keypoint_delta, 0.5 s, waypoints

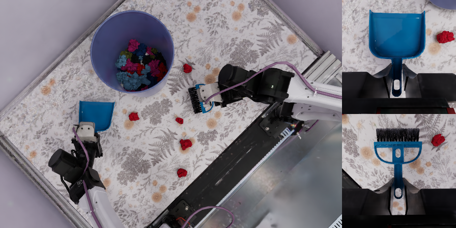R 173 847 109, -46 89 -6, -26 -7 96, 18. L -280 887 -42, -3 68 73, 100 7 -2, 21. Camera 970, 0 100 4, 100 0 0

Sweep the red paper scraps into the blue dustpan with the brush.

R491497505511500491515505455 L476516510536488496578494505
